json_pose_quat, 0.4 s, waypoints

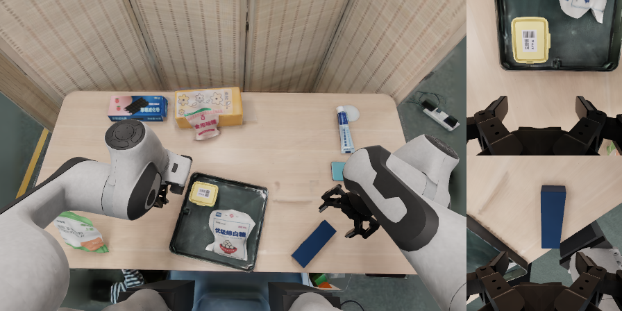R 260 -294 170, -30 34 -89, -72 -69 -2, 85. L 353 173 178, 0 -1 -100, -98 20 0, 85. Camera 144 -23 913, 39 2 -92, 2 -100 -1
{"right": {"position": [0.260, -0.294, 0.170], "rotation": [0.100, -0.895, 0.380, 0.210], "gripper": 0.085}, "left": {"position": [0.353, 0.173, 0.178], "rotation": [0.002, 0.631, -0.775, 0.002], "gripper": 0.085}}

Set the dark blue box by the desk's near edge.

{"right": {"position": [0.259, -0.297, 0.174], "rotation": [0.092, -0.894, 0.383, 0.214]}, "left": {"rotation": [0.002, 0.631, -0.776, 0.002]}}
